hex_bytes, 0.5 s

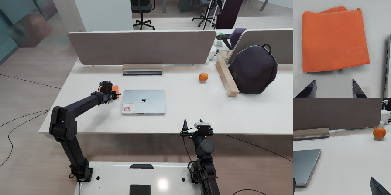R 245 688 362, -2 4 100, 100 9 2, 88. L -288 752 611, -18 72 67, 98 6 19, 41. Camera 863, -2 79 62, 100 2 0

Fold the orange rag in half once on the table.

8008008008008008000009078E094B8696A47C0A3B
